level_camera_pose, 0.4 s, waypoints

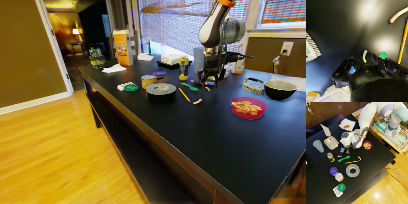R 286 310 745, 2 100 -2, -100 2 0, 60. Camera 330, -3 45 89, 100 7 0
R571577436502600498400502500060

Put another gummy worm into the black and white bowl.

R571579438500600500400500498040
